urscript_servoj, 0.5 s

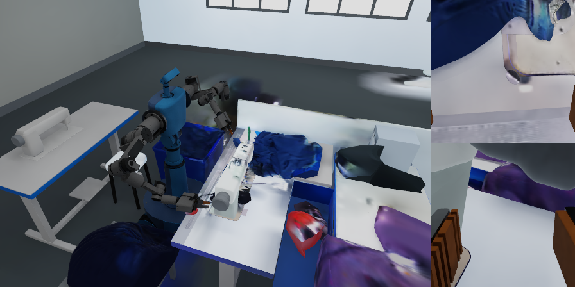R joints -59 8 -108 -85 61 139, 461 -483 108, 99 14 4, 13 -95 27, 31. L joints -9 66 -119 -60 80 -98, 398 121 189, 61 -21 -77, -8 -98 20, 48. Camera 870 -1473 1241, -28 78 -56, 94 34 0
servoj([-1.0345, 0.1450, -1.8855, -1.4776, 1.0607, 2.4302]) # right
rq_move(138) # right
servoj([-0.1629, 1.1461, -2.0838, -1.0516, 1.4002, -1.7152]) # left
rq_move(77) # left

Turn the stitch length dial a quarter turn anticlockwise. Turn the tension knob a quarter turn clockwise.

servoj([-1.0497, 0.1561, -1.9900, -1.3664, 1.0890, 2.4195]) # right
rq_move(117) # right
servoj([0.0291, 1.2734, -2.0309, -0.7470, 1.4730, -1.8455]) # left
rq_move(96) # left
